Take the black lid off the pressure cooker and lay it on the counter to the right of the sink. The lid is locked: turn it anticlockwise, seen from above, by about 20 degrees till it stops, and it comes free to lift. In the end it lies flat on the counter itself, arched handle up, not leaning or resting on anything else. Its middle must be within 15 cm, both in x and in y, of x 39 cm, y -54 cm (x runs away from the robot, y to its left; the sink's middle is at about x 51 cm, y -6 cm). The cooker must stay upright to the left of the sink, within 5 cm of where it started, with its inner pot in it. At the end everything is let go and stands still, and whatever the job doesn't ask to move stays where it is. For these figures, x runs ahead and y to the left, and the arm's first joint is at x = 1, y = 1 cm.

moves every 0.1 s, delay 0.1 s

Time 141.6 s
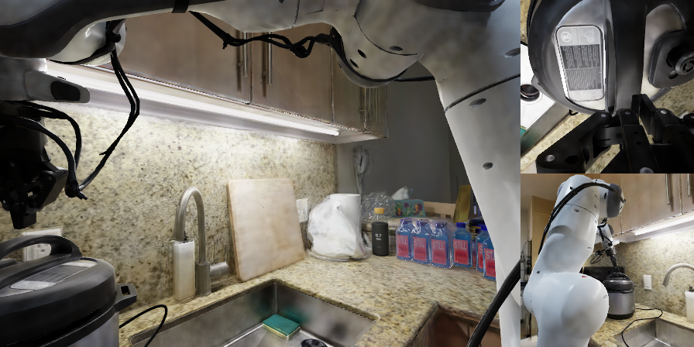C499 R411517342485594531401484501000e541453326

R502497501501500500540
R502497501501500500540
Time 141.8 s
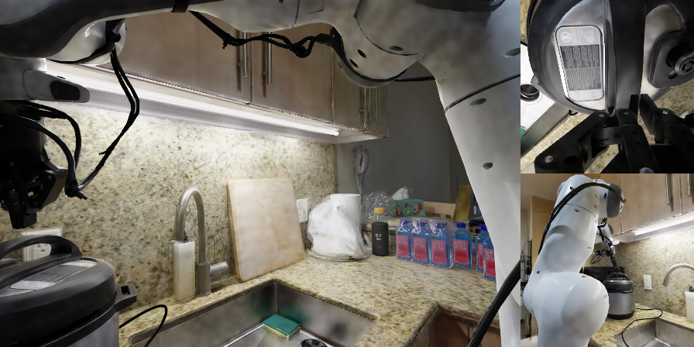C499 R411517342485594531401484501007e541453326

R502498501501500500540
R503498501501500500540
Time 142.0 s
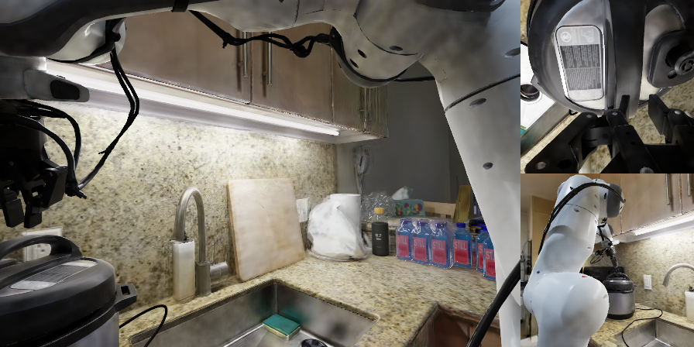C499 R411517342485594531401484501024e541453326

R503499501501500500532
R502499501501500500524
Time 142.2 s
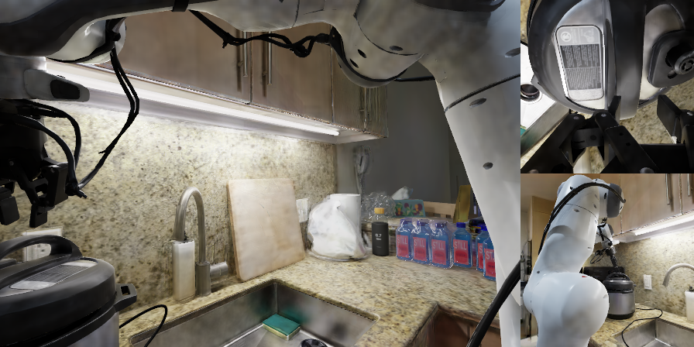C499 R411517342485594531401484501040e541453326

R502499501501500500516
R502500501500500500507
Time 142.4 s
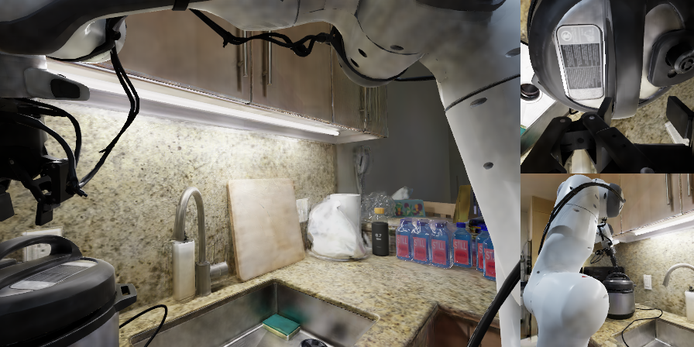C499 R411516342485594531401484501056e541452326

hold
R501501501
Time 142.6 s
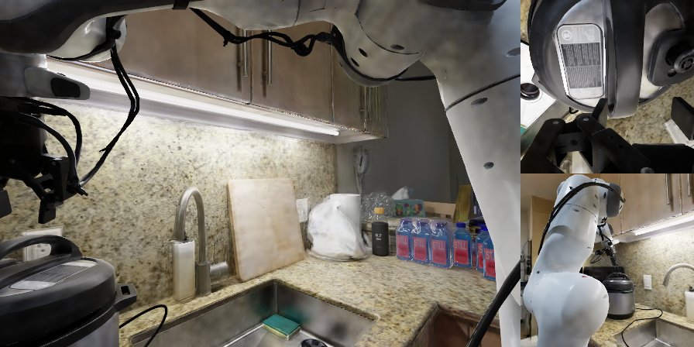C499 R411516342485594531401484501060e541452326

R501502500
R501502500
R501502499
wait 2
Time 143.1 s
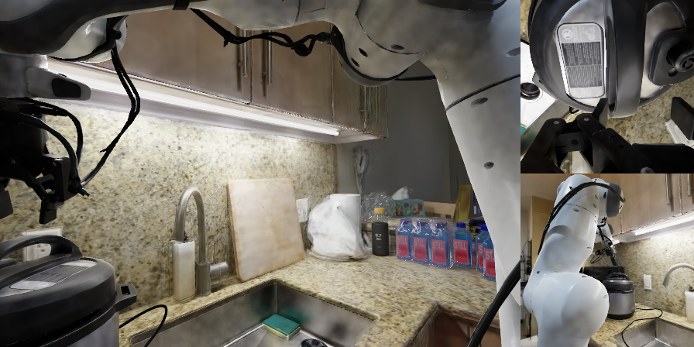C499 R412516342485594531401484501060e541452326

R503508498502499496500
R505514497503498492500
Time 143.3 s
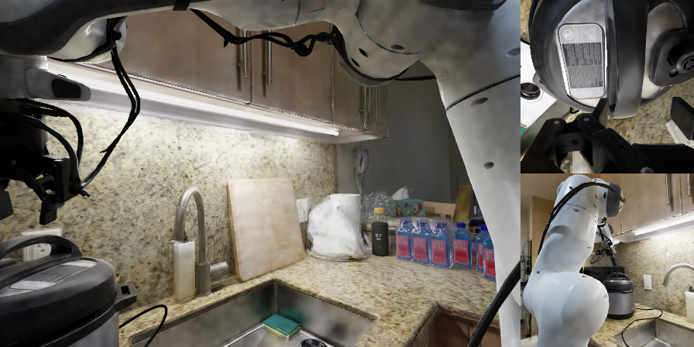C499 R412517342486594531401485501060e541452326

R505515497504498491500
R500516500504498491500
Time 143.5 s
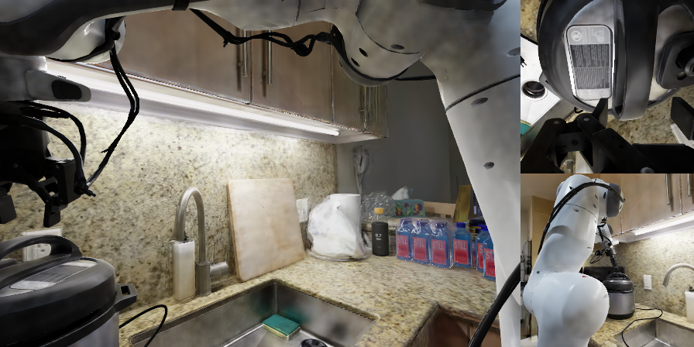C499 R414518342489594532401489500060e541452325

R495515503504498492500
R491514506503498493500
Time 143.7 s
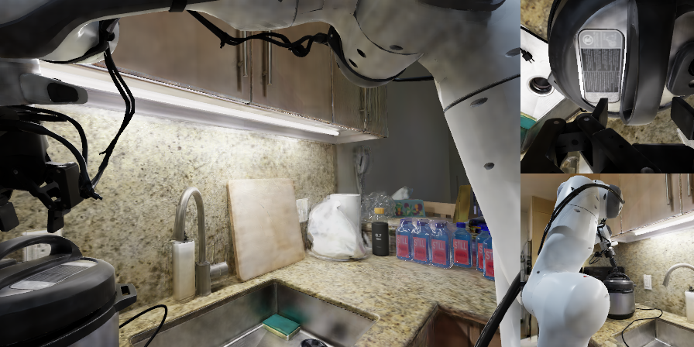C499 R416520341493594534400493499060e540453325

R488512506502498494500
R487508505501499496500
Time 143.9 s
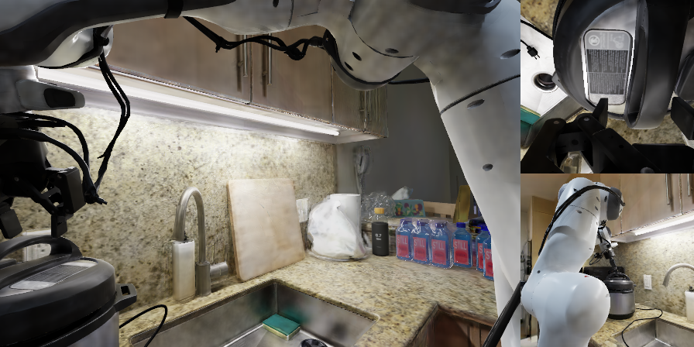C499 R416522342496593535400496498060e539454326

R487507505501499497492
R488507505500499498492
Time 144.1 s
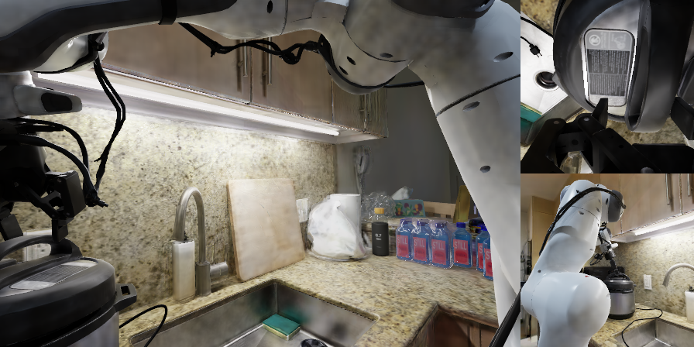C499 R416524342498593536400499498059e537455326

R489506505500499499494
R491507505
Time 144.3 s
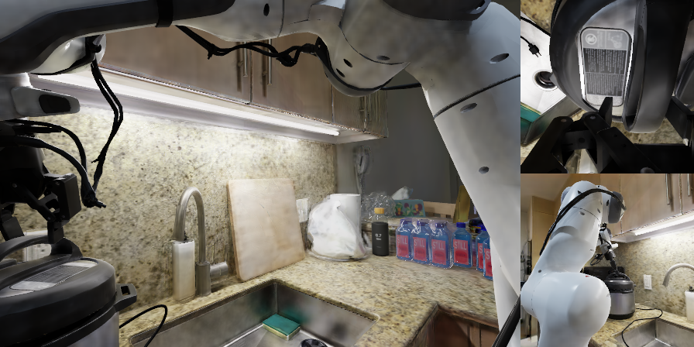C499 R416524342498593536400499497051e536455327

R491507504
R491506504
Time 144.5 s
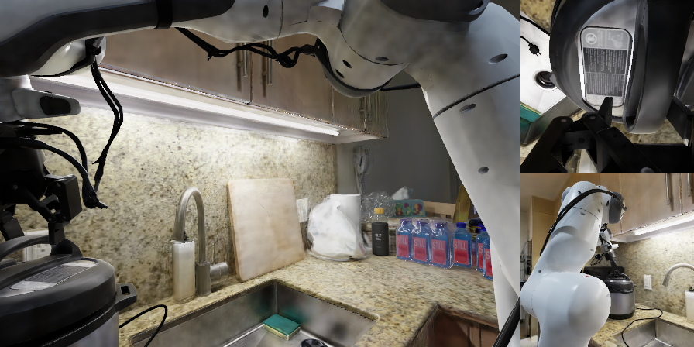C499 R416525343498593536400500497052e536455327

R491506504
R491505503
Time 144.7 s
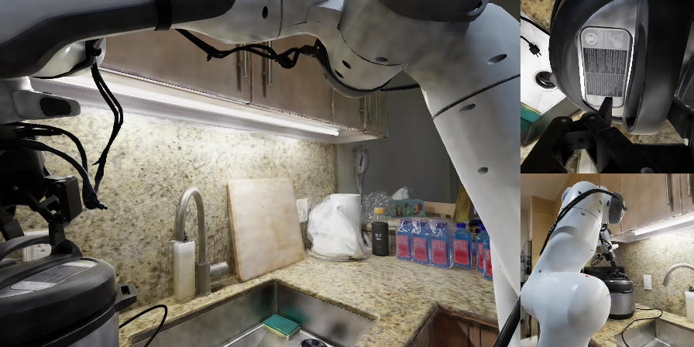C499 R416525343499593536400500497052e536455327

R491504503
R491504503501500500460
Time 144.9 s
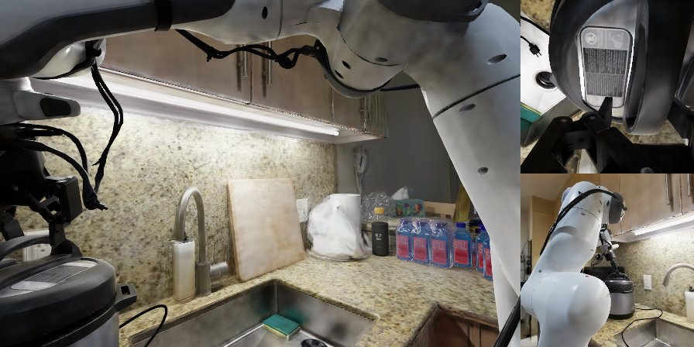C499 R416525343499593536400500497052e536455327

R491504503501500500460
R492504502501500500460
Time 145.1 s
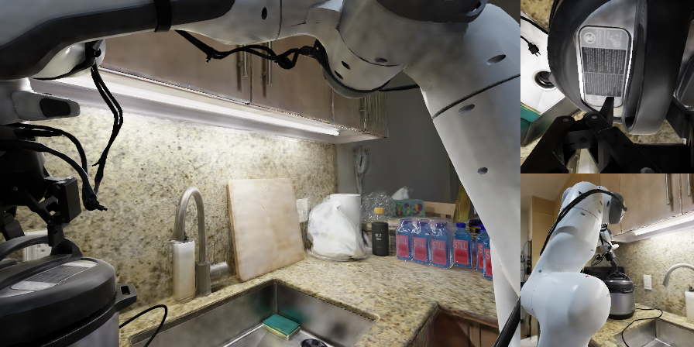C499 R415525343498593536400499497045e536456327

R497505503500501499460
R501506503500502498469
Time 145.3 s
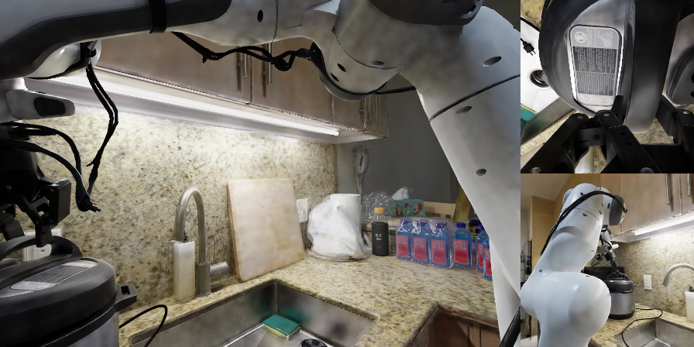C499 R413525343497593536400498496030e534456327

R503506503500502498472
R503506503500502498472
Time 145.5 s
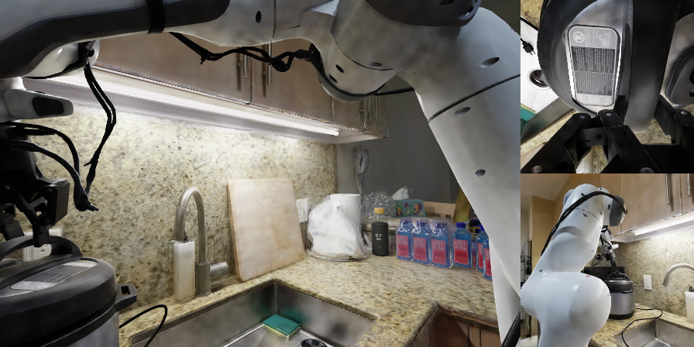C499 R413525343497593536400499496028e534457328

R503506503500501498472
R503506503
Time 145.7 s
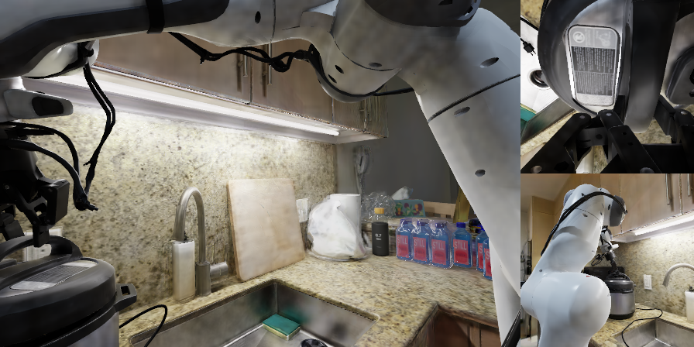C499 R413525343497593536400499496028e534457328

R503506503
R503506503
R503506503
R503506503
R503506503
R503506503
R503506503
R503506503
R503506503
R503506503
R503506503
R502497502
R502487500
R502474500
R502461500
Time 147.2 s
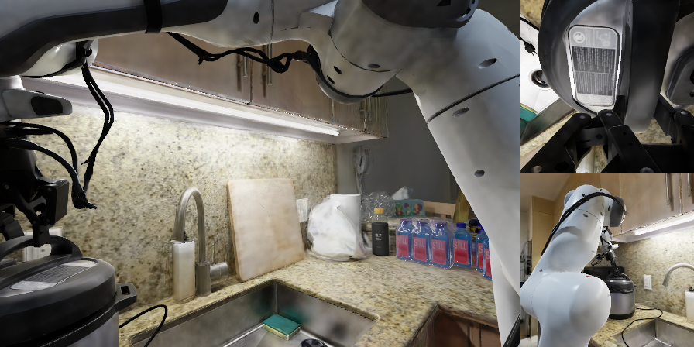C499 R413525343498593536400500497028e533457328

R502462500
R503464500
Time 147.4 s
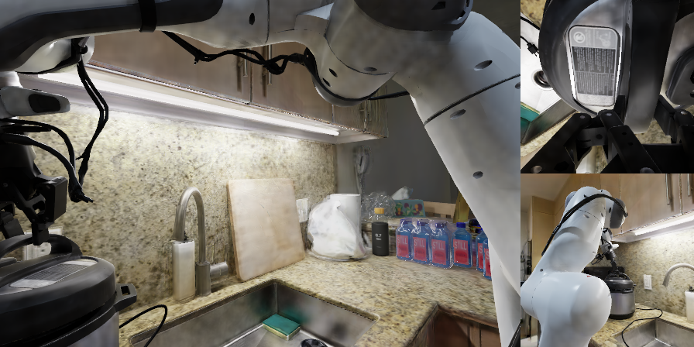C499 R413523343500594535400501497028e532458328

R500469498
R498474497501499503490
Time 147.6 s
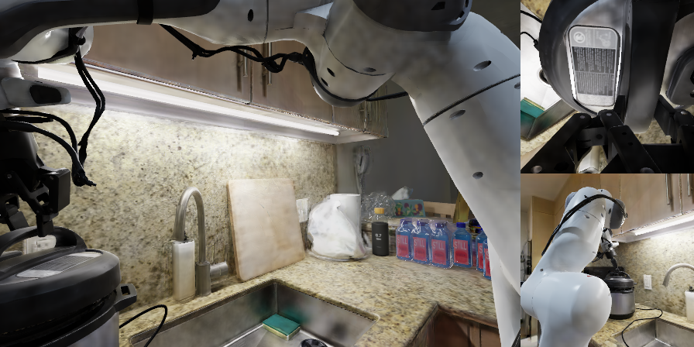C499 R414521344502593536400503498028e532458328

R497477497501499504490
R497477497501499504490
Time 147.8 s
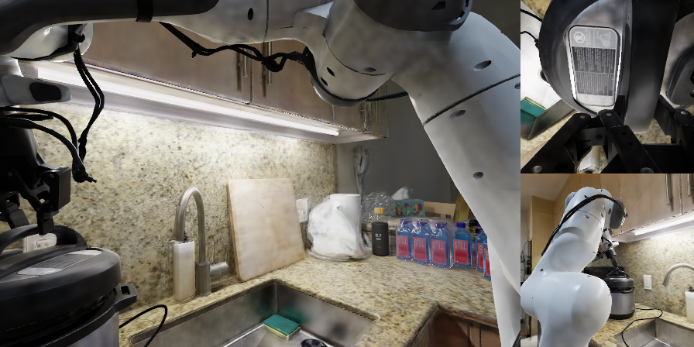C499 R414520343502593536400503498028e532458328

R498479498501499503490
R500483499
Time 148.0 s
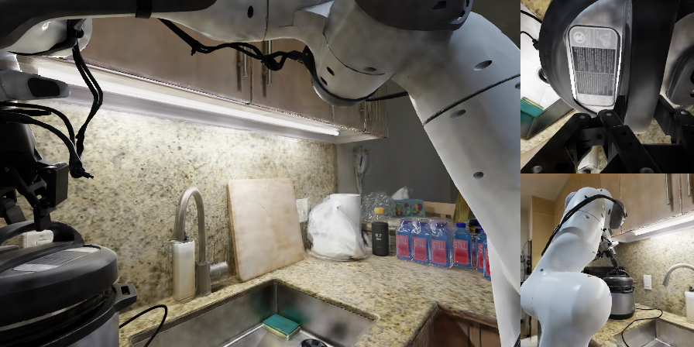C499 R413518343501593536400502497028e532458327

R502489500
R503496500
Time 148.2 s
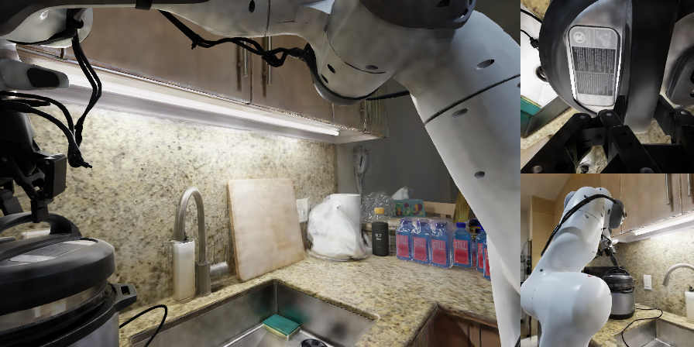C499 R412515343499593536400500497028e532458327

R502501501
R502504501
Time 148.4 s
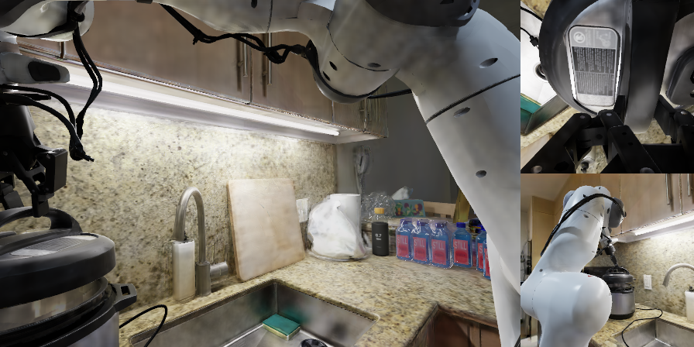C499 R413514343499593537400500497028e533457327

R501505500
R501505500
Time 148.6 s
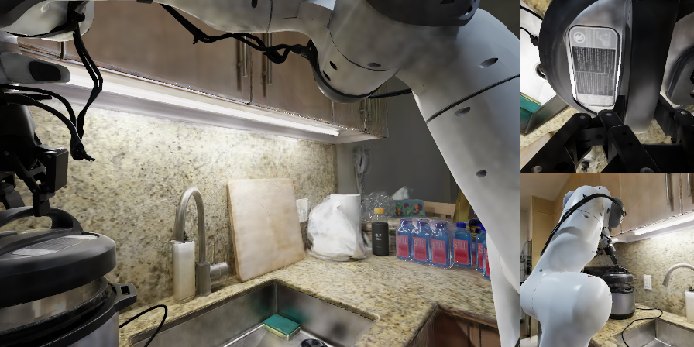C499 R413514343499593537400500497028e533457327

R501504499
R500503498
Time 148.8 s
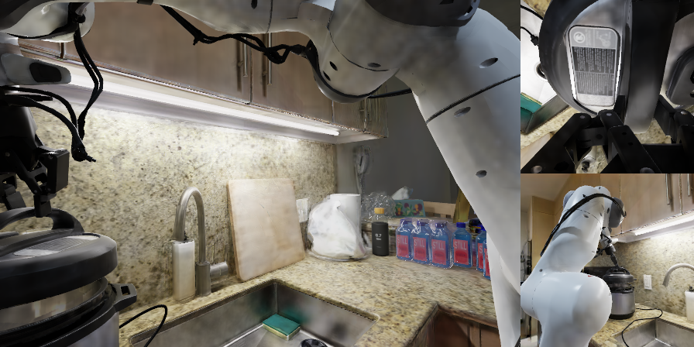C499 R413514343499593537400501497028e533457327

R500502498
hold
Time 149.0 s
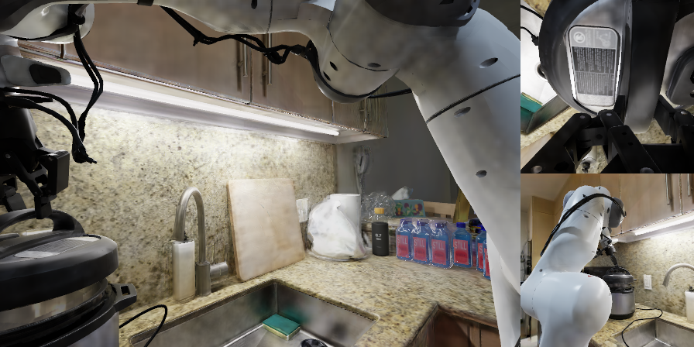C499 R413515343500593537400501497028e533457327

hold
hold
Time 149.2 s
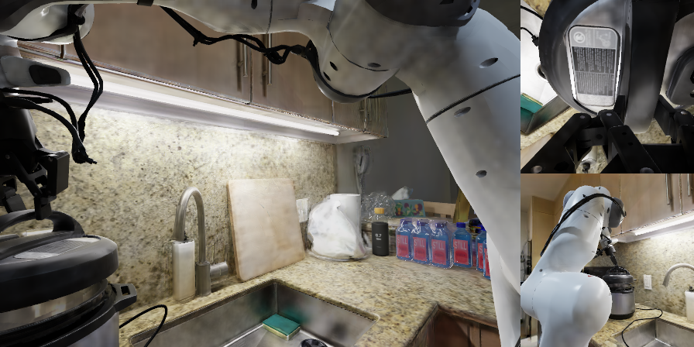C499 R413515343500593537400501497028e533457327

hold
R513499504499501501490
R527499509
R541498514500502501490
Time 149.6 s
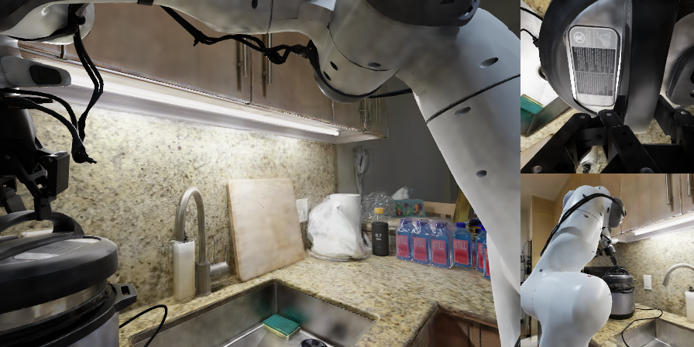C499 R414515342500593536400501497028e534457326

R539496516
R544496518503501501490
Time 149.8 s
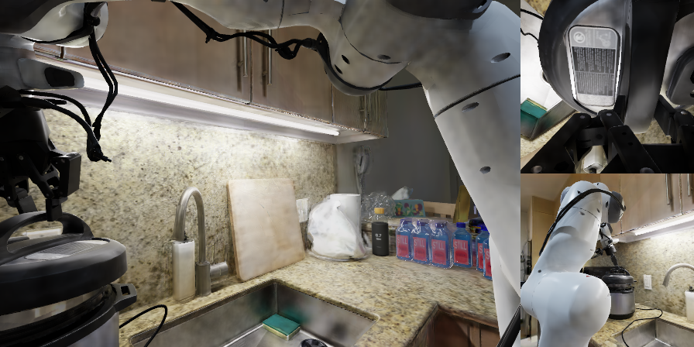C499 R419515344501594534400501499028e538454326

R546497518503501502490
R550499519
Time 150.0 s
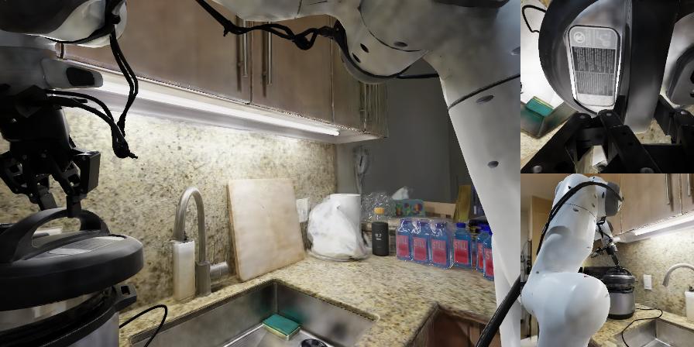C499 R424515346501594535400501500028e543451324

R542499518
R544499520
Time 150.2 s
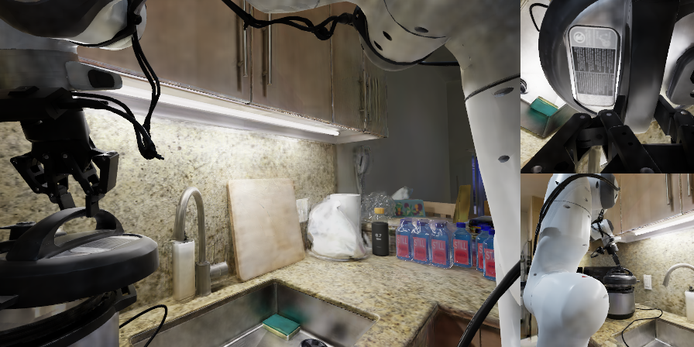C499 R430515348501594534400501500028e549449321

R544499521502500501490
R547500522
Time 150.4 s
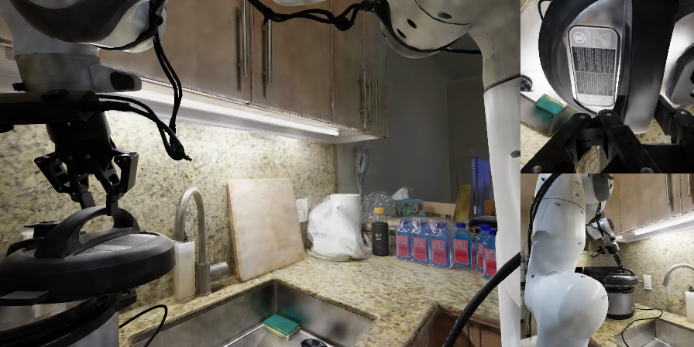C499 R436515350501594535400501501028e555447317

R538499519
R539499521502500502490
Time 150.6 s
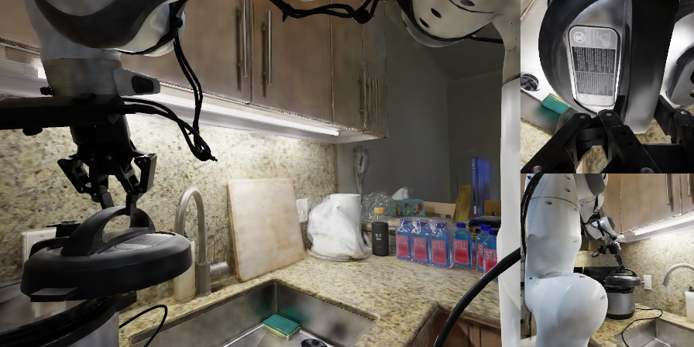C499 R442515353502594535400502501028e559445314

R539500521502501502490
R542501524
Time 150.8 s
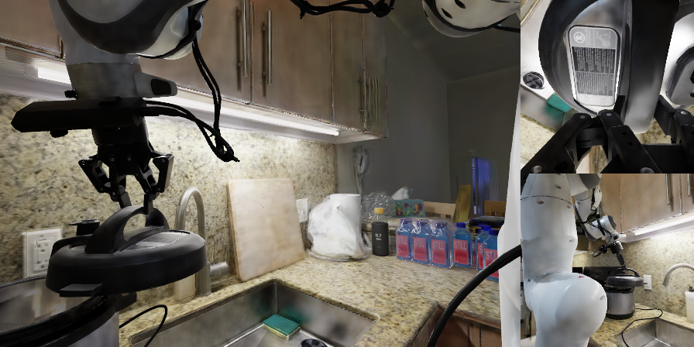C499 R448516356502594535400502502028e564445311

R535500520
R535500522502500502490
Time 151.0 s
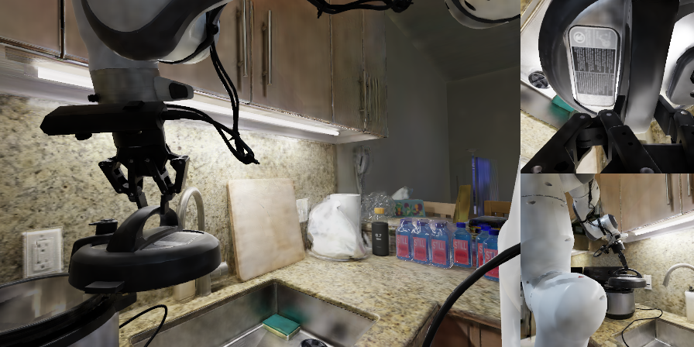C499 R453516359503594535400502503028e568444308

R536500523502500502490
R539501525
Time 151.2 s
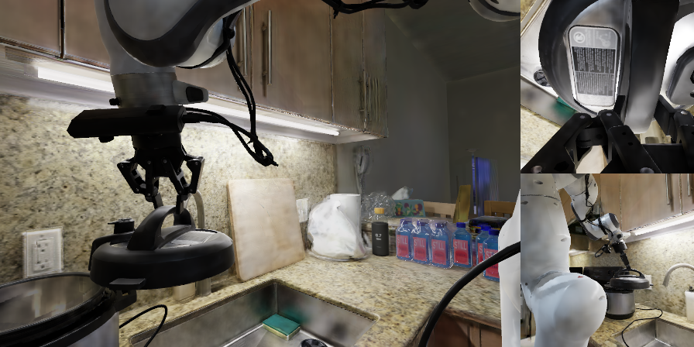C499 R459516362503594535400502504028e572444305

R532500521
R533501523
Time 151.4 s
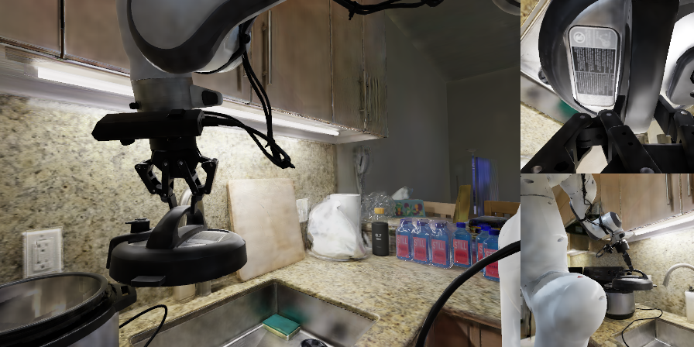C499 R464517365503594535400502505028e575445303

R533501524502500502490
R536502527
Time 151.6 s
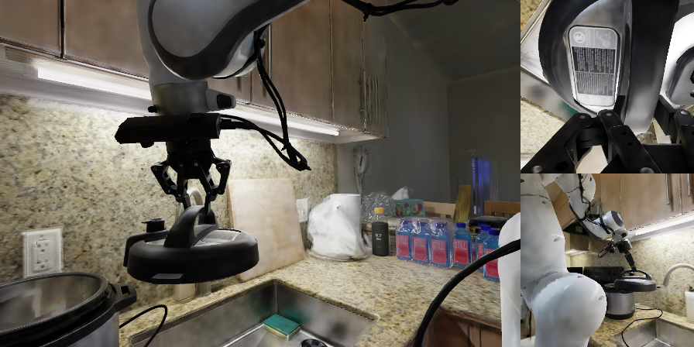C499 R469518368503594535400502505028e578445301

R530501523
R530502524
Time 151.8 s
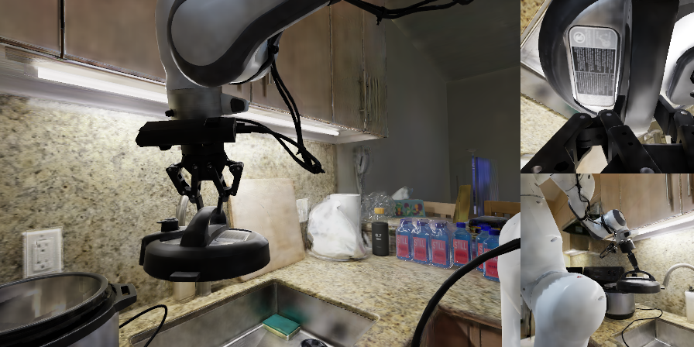C499 R475518372503594534400501506028e581445299

R531502525502500502490
R534503527
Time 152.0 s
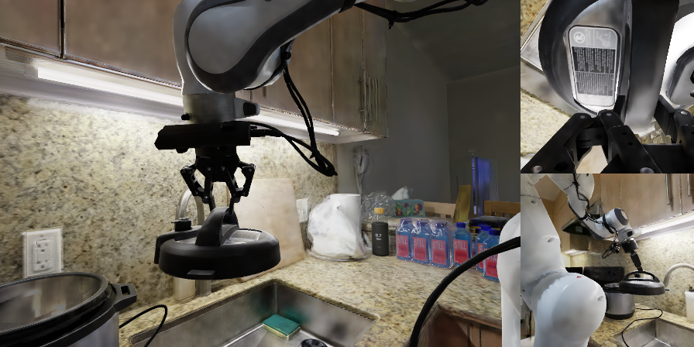C499 R479519375503594534400501507028e584446298

R528501523
R529502525
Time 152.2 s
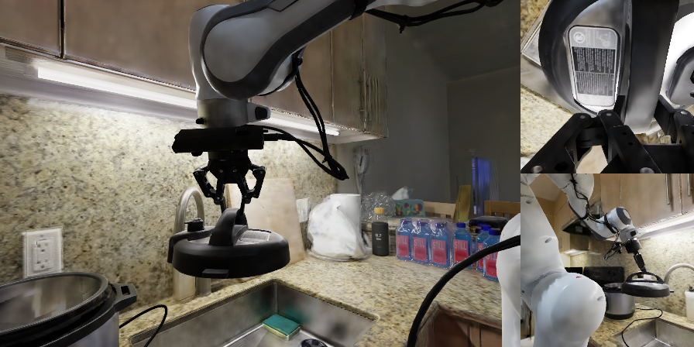C499 R485520379504594534400501508028e586446296

R529502526503500501490
R532503530
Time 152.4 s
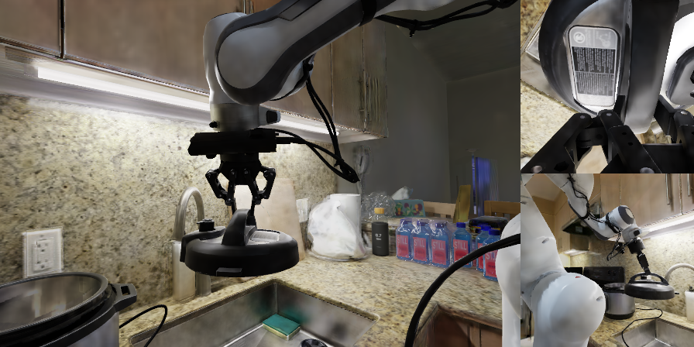C499 R489521382503594534400501508028e588447295

R526501526503500501490
R528501529503500500490
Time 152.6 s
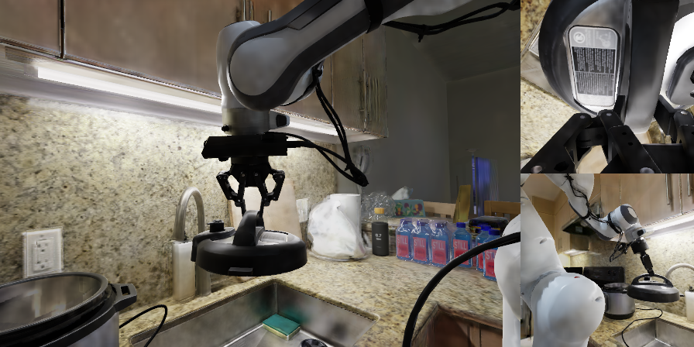C499 R494522385503594533400500509028e589448294

R529501531504499500490
R532502535504499500490
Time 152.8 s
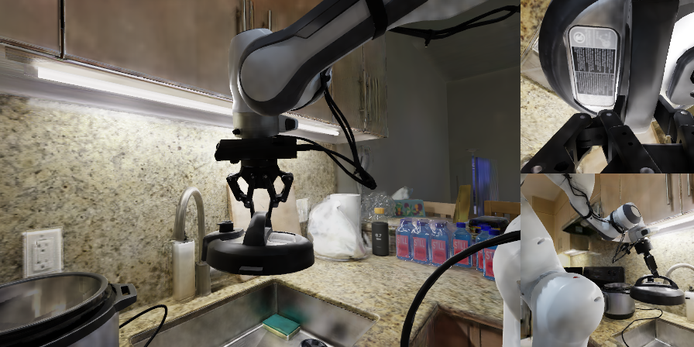C499 R498523388503594533401500510028e590448293

R527501530504499499490
R529502531504500499490
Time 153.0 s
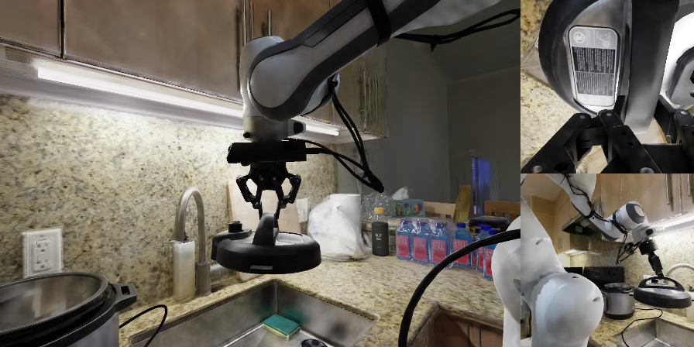C499 R503524392503595533401499511028e591448293

R529502532505500499490
R532502536505499499490
